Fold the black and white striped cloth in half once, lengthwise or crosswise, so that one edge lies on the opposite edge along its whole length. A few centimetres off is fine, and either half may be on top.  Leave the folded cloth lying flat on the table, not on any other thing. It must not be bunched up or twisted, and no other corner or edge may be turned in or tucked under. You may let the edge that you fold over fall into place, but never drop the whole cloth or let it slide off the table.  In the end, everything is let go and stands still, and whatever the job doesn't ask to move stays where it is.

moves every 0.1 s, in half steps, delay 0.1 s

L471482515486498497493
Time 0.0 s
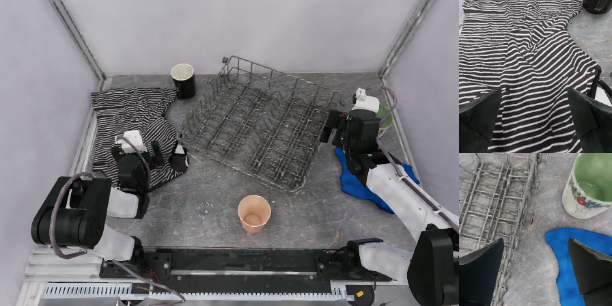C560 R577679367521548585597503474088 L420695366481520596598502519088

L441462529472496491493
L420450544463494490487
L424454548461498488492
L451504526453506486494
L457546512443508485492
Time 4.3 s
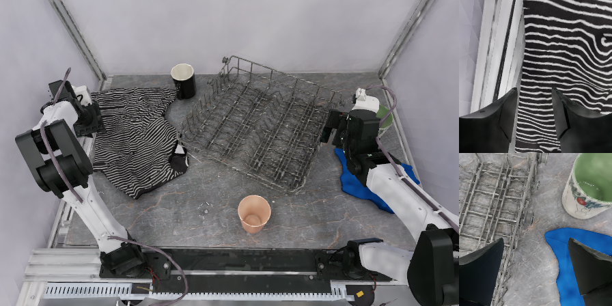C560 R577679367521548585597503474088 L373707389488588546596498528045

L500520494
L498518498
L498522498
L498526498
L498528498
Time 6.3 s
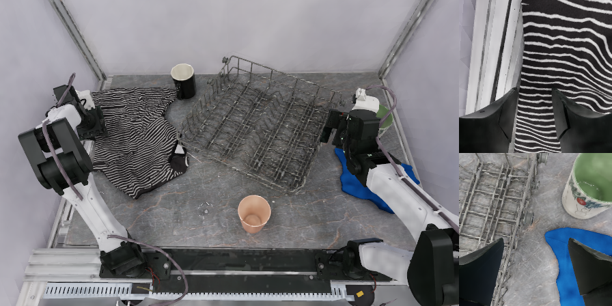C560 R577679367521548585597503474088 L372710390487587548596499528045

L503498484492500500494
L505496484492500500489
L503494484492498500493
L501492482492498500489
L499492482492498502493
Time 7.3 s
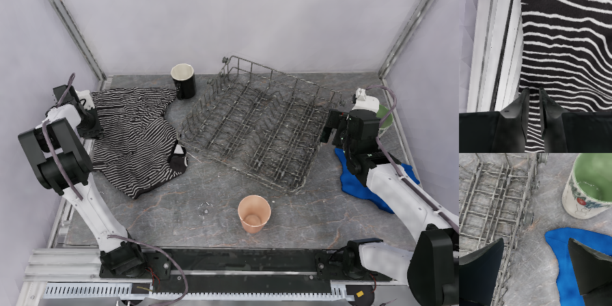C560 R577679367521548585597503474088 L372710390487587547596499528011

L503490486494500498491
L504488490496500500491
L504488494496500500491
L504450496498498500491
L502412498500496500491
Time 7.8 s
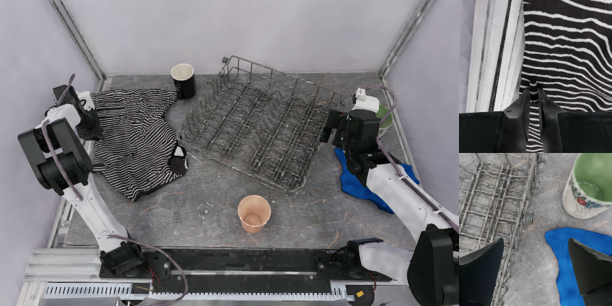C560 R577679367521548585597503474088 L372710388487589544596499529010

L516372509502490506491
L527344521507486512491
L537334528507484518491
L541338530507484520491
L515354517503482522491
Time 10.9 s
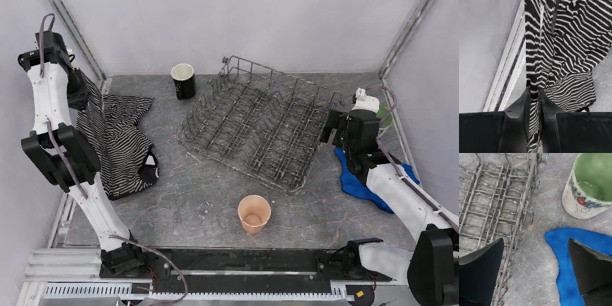C560 R577679367521548585597503474088 L377669391471588538590512542009

L577538524512506467492
L577530524513506473492
L583528526513508479492
L591534526504510500492
L595534527495512518492
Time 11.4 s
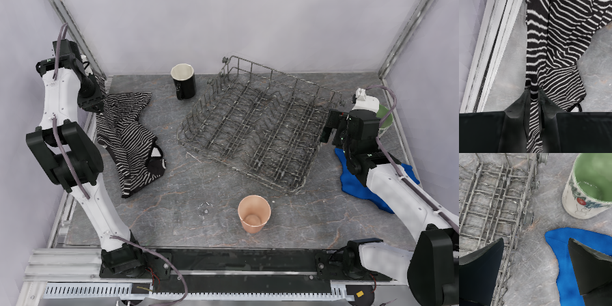C560 R577679367521548585597503474088 L388680395482589541592500540009

L585526526490510535492
L569530519484508543492
L549542514480502549492
L535550512476500551492
L535548512477500555492
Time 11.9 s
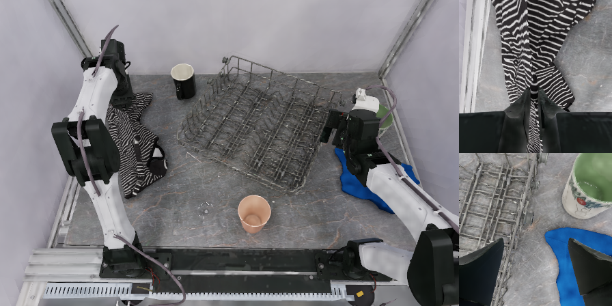C560 R577679367521548585597503474088 L404685401465586537592524531009

L539538512479500557492
L542526508482500549492
L540518506486498539492
L532512500487496529492
L524510495489494523492
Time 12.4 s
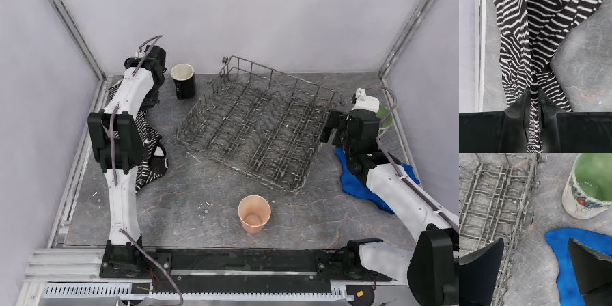C560 R577679367521548585597503474088 L413691406447578533585547525009

L520510491489494519492
L515512485489496515492
L511518483490498506492
L507524480492498500492
L505528482494498496492
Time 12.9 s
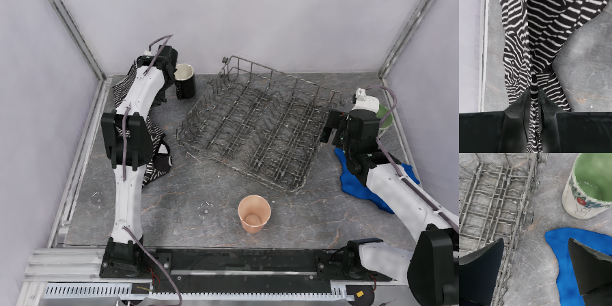C560 R577679367521548585597503474088 L417691408442575532581552526009

L505532482494498492492
L505528482497498488492
L505518484498498490492
L505510484498500492492
L505496488500500494492
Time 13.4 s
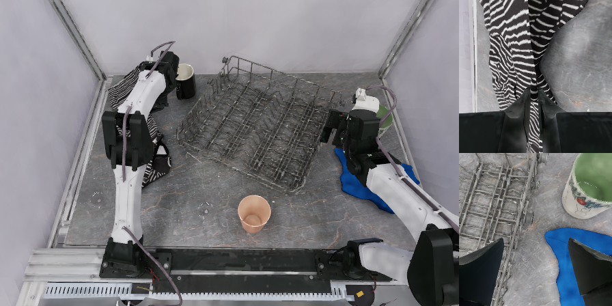C560 R577679367521548585597503474088 L417697407443576531582551525009

L505494488500500494492
L503490488500500494492
L503490488500500494492
L503490488
L504494490
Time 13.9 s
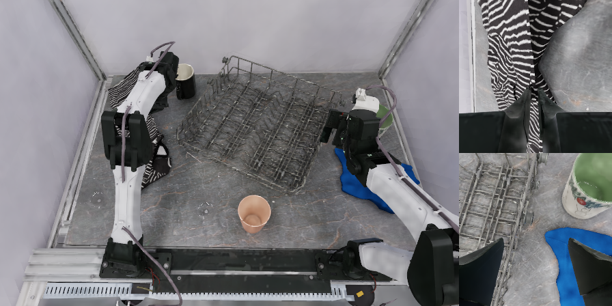C560 R577679367521548585597503474088 L418697406445577532583549525009

L500498492
L498502494
L498504494
L496502496
L496500496
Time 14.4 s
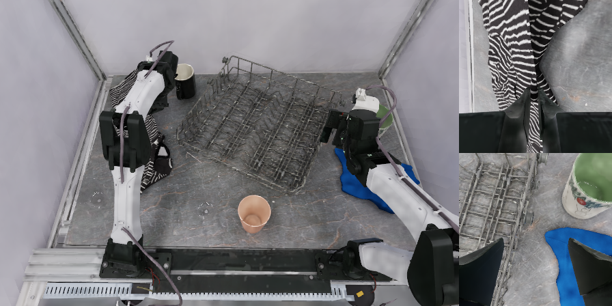C560 R577679367521548585597503474088 L418696406446578532584548525009

L498500496
L498500496
L498500496
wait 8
L498500502500500500520
L498498502500498502520
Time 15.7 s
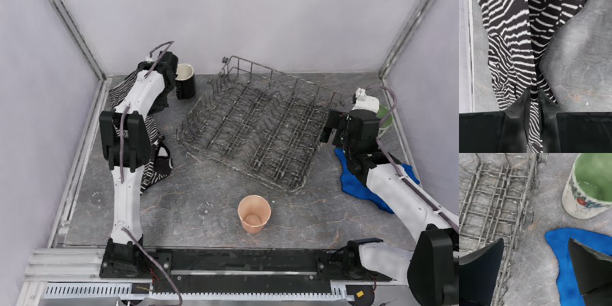C560 R577679367521548585597503474088 L418696405446578531584548525010

L498498502500500500518
hold
L500498508
L500498508
L500498508
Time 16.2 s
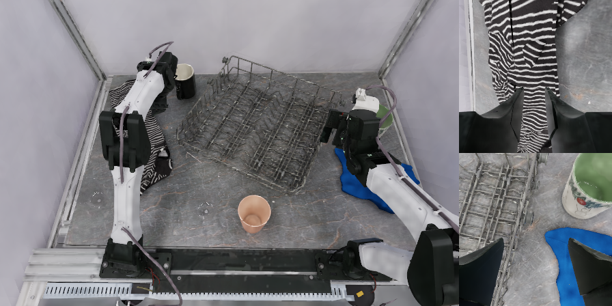C560 R577679367521548585597503474088 L418697404446578530584549525028

L518474499508504500500
L536450490514506501500
L553410479526510493512
L569376473537512484512
L575354478547514476519
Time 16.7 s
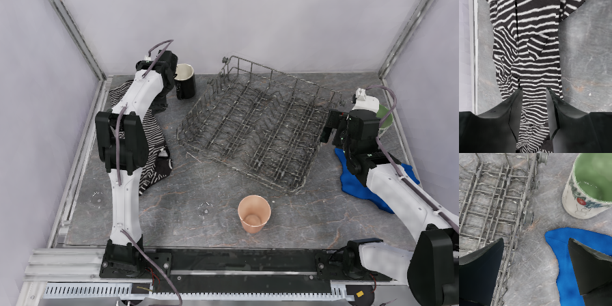C560 R577679367521548585597503474088 L420690402446577534584547525035

L576350488551514470511
L556406499535510474508
L542470504517508481500
L532524506501508488500
L530546509494508492500
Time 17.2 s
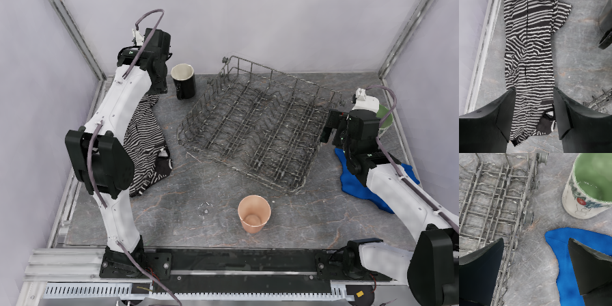C560 R577679367521548585597503474088 L427663398456570556590530532050

L528542507494506492500
L526534509496506494500
L524532509496506494500
L518530507496504496500
L510524504
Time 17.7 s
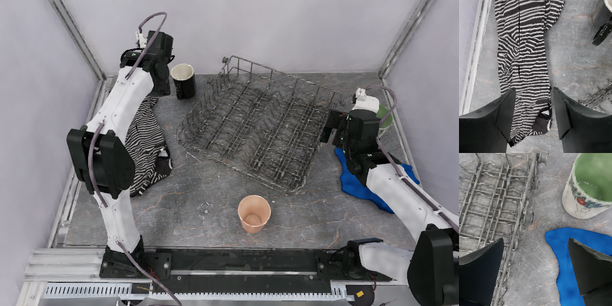C560 R577679367521548585597503474088 L430666399460572556591528529050

L502512502
hold
L498494500
L498494500
L498494500
L496494500
L498494500
L498494500
L498494500
L498494500
L498494500
L498494500
L498494500
L498494500
L498494500
L498496500
L498496500
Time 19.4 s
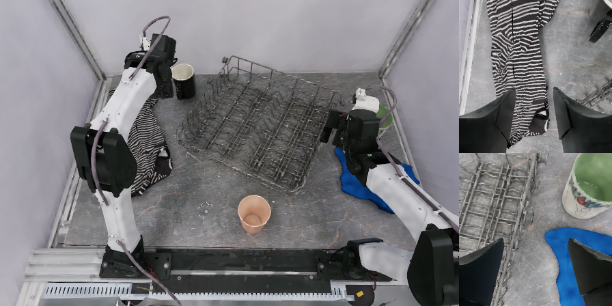C560 R577679367521548585597503474088 L431668399461573555592528529050

L498498498
hold
hold
hold
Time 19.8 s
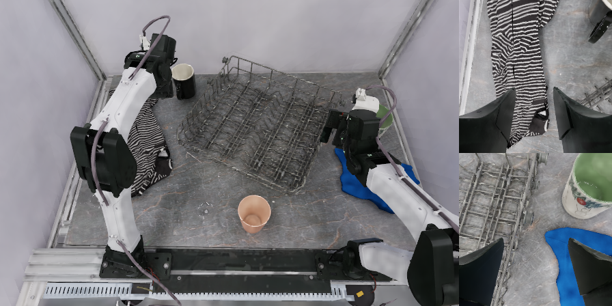C560 R577679367521548585597503474088 L431668399461573555592528529050

done
